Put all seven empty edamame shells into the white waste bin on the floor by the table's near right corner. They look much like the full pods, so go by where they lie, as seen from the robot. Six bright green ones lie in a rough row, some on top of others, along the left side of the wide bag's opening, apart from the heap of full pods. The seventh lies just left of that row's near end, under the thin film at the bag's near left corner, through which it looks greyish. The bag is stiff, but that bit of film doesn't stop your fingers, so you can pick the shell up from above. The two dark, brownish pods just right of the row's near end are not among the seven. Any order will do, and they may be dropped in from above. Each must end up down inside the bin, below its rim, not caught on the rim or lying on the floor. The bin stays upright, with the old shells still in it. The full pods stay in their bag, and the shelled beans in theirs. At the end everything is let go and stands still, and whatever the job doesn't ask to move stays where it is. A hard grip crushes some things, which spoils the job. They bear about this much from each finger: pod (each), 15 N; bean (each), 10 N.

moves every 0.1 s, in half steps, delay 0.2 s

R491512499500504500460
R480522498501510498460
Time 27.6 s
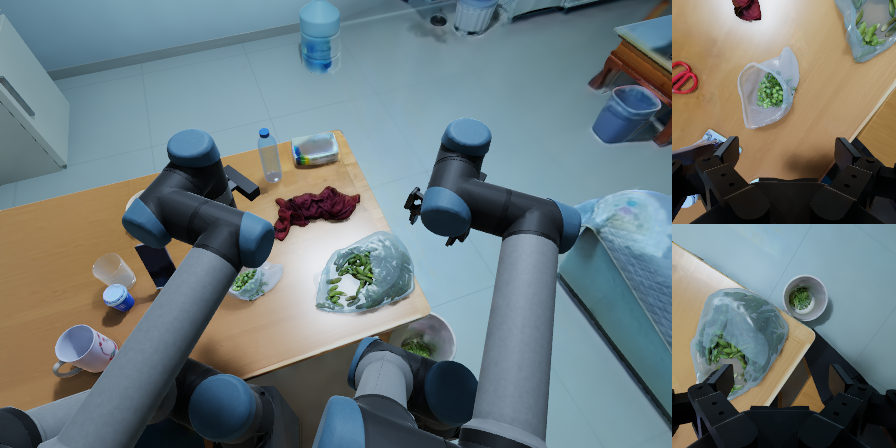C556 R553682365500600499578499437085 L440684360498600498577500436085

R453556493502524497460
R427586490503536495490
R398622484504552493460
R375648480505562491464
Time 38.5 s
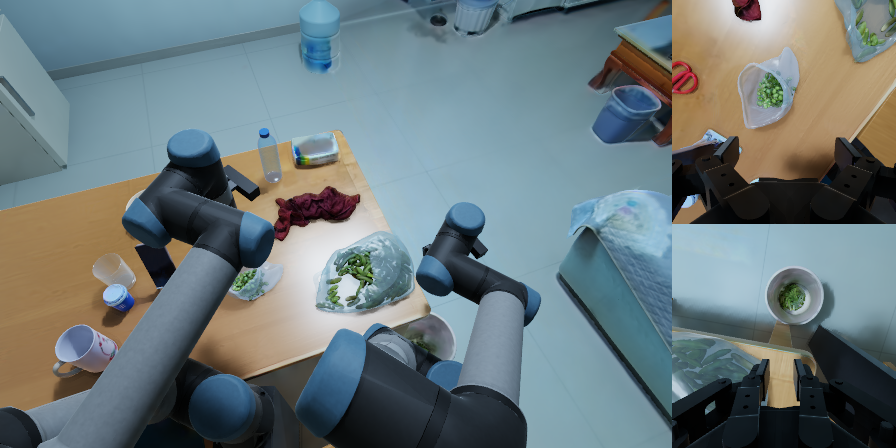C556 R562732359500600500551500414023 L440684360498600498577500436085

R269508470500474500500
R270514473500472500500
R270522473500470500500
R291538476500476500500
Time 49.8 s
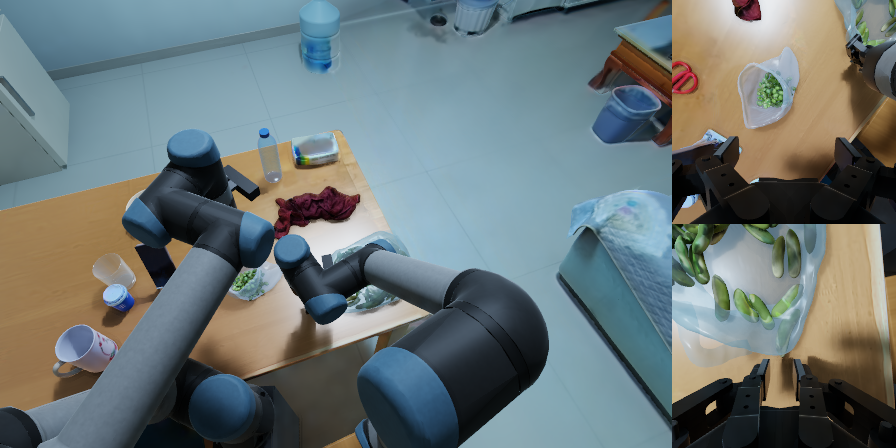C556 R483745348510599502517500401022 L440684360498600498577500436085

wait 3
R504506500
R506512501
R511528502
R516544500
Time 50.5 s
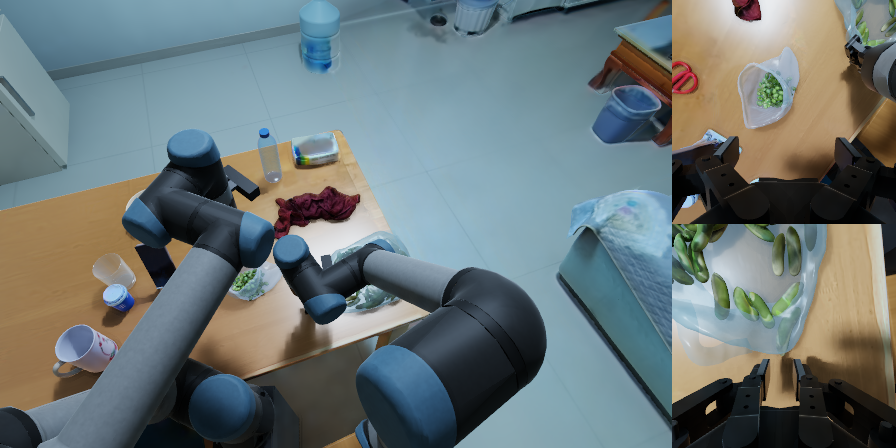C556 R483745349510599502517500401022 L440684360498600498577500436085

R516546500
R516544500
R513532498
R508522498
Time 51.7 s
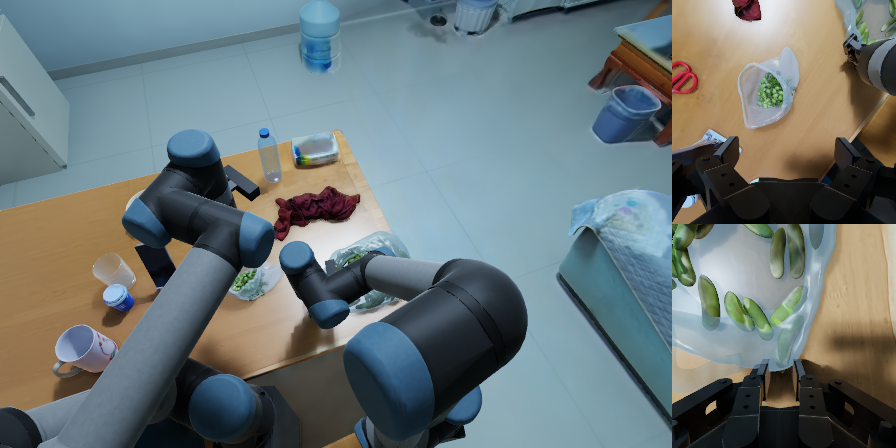C556 R485753349510599502517500401022 L440684360498600498577500436085

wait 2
R500500500500502500491
R500500500500502500491
R500500500500502500491
hold
R498486499
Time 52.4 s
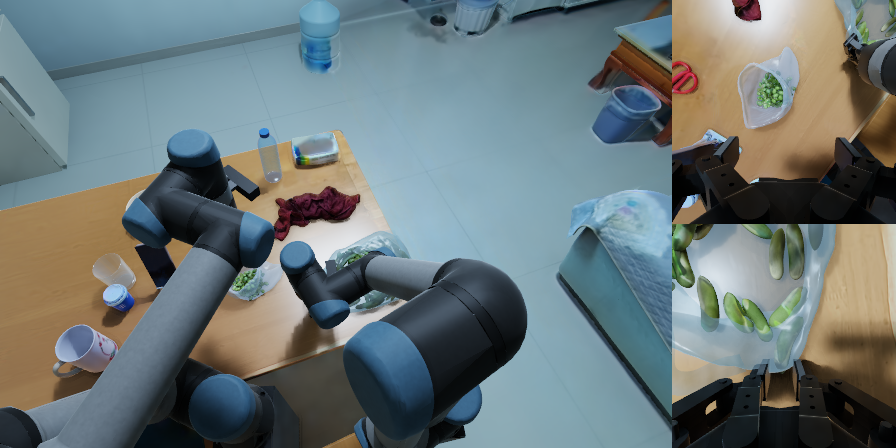C556 R485753349510599502517500401018 L440684360498600498577500436085

R494474499
R498452499501500503500
R500434500500500504500
R517410503499500509500
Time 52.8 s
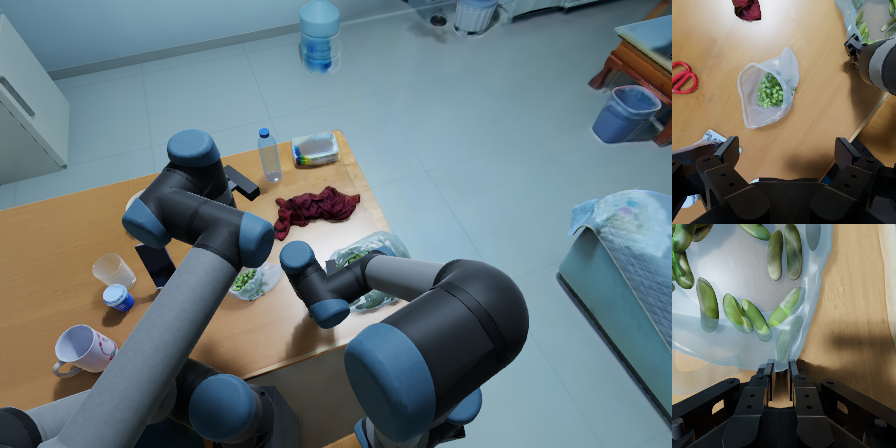C556 R485752349510599501516500401013 L440684360498600498577500436085

R532394505498498511500
R536400505498498511500
R536412505499498509500
R526438504500500507500
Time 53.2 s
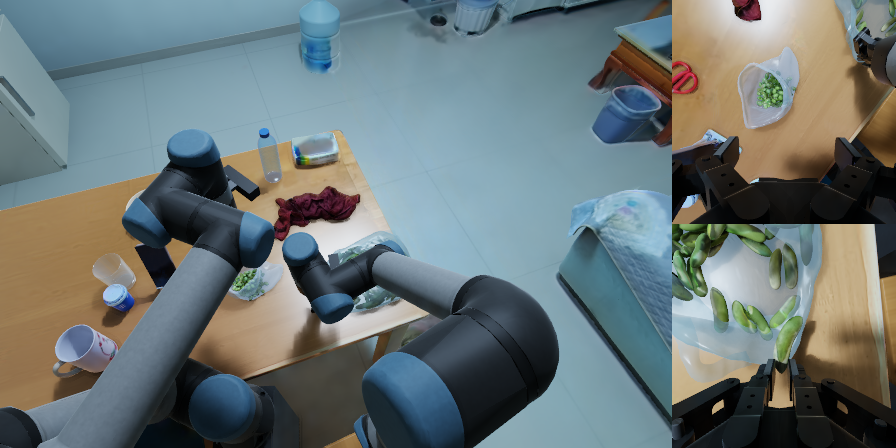C556 R487743349508600501516499401013 L440684360498600498577500436085

R517460503
R508476502
R503486502
R501492503
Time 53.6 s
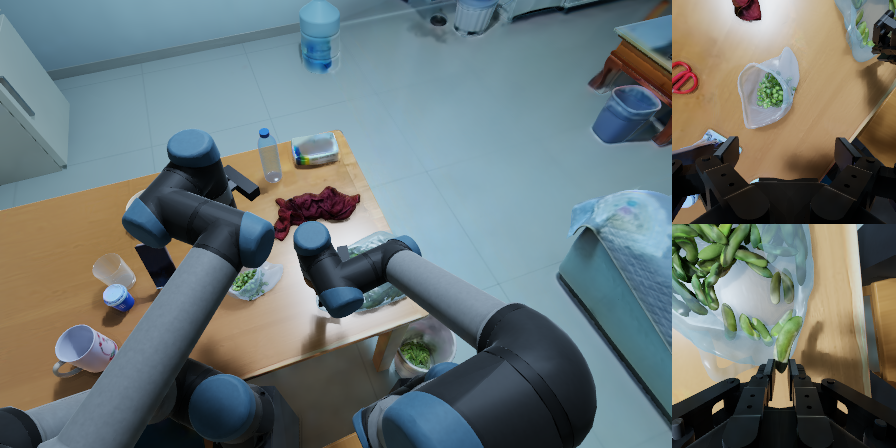C556 R490735349505600500516499401013 L440684360498600498577500436085

R499494502
R499496502
hold
hold
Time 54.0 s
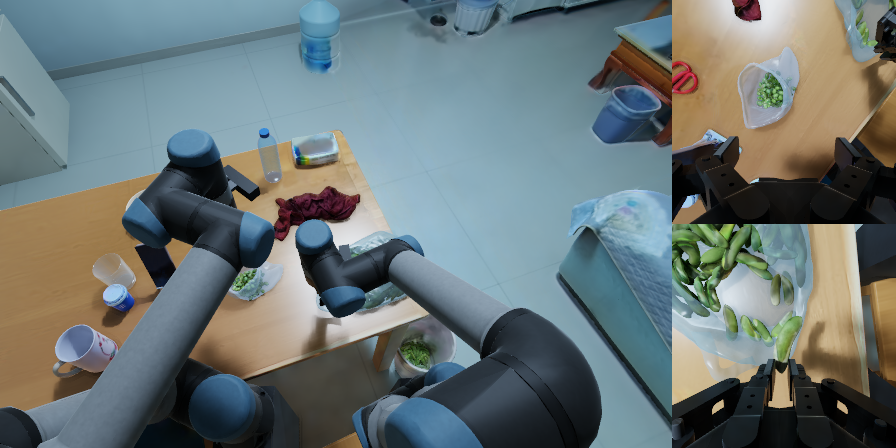C556 R491734349504600500516500401013 L440684360498600498577500436085

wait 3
R515500502
R533500503500504500500
R578500509500510500500
R621500511500514500500
R669502516499520502500
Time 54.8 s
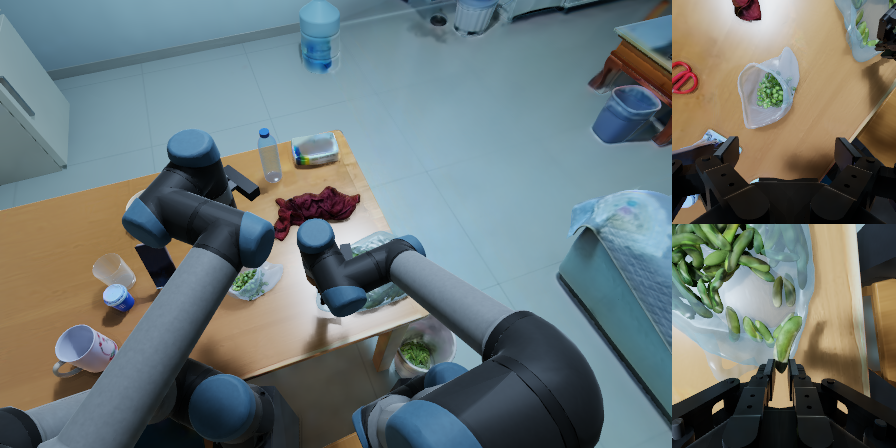C556 R492733350504600501515500401013 L440684360498600498577500436085

R702502519499524502500
R727502520499528502500
R739502520500528504500
R743502521500530504500
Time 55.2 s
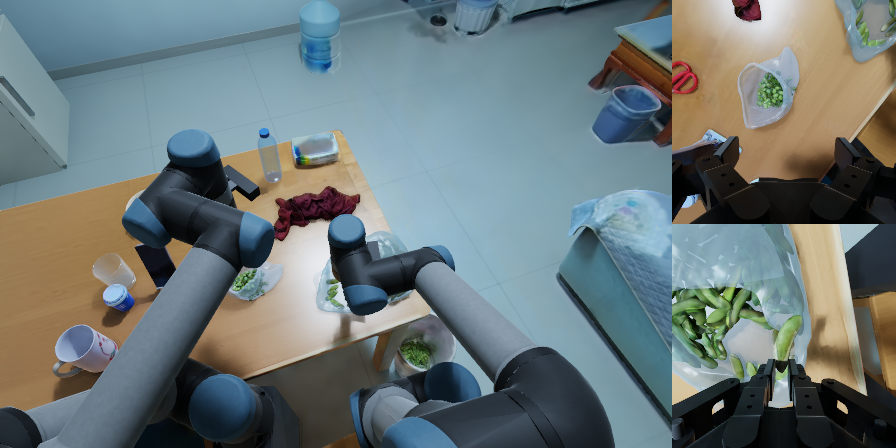C556 R510732352503600501508501400013 L440684360498600498577500436085

R746502520500530504500
R746502520500530504500
R747502518498530503500
R736502516498528503500
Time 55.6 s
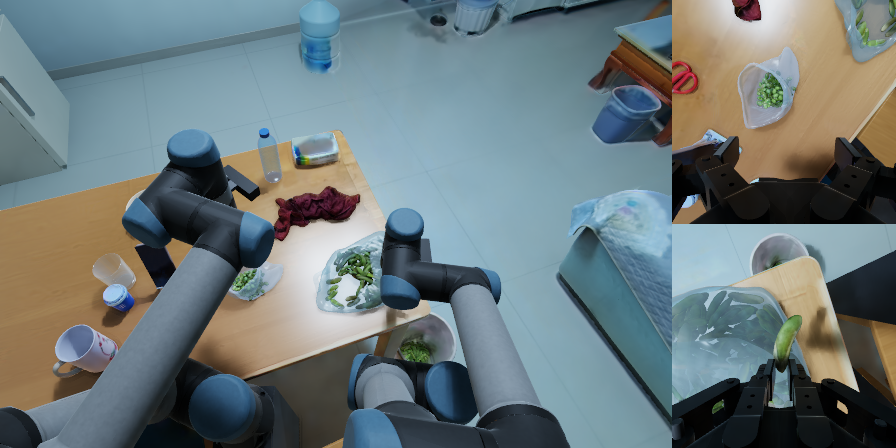C556 R539732356502600501496501400013 L440684360498600498577500436085

R723502516498528503500
R681502512499522502500
R643502510501518503500
R594502507500512500500
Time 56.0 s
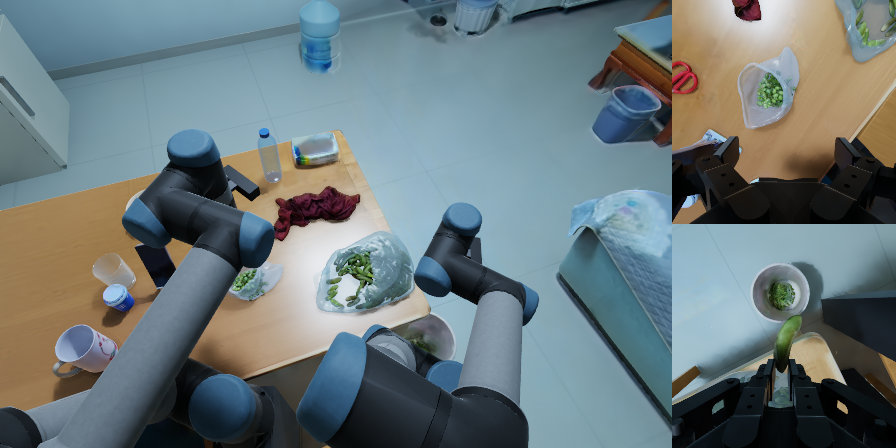C556 R568732359501600500484500401013 L440684360498600498577500436085

R556502503500506500500
R530500501
R515500502
R507500500
